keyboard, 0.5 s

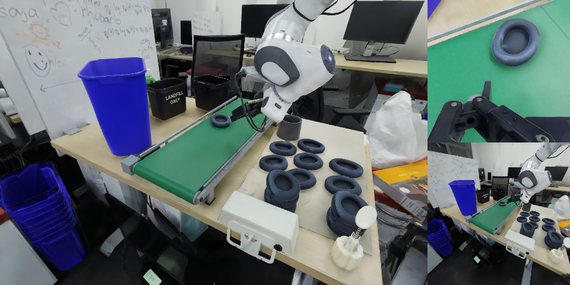R 100 322 692, -45 67 59, 83 7 56, 89. Camera 465, 0 53 85, 100 0 0

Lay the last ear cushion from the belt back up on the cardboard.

> a21 r2 w9 e2 l2
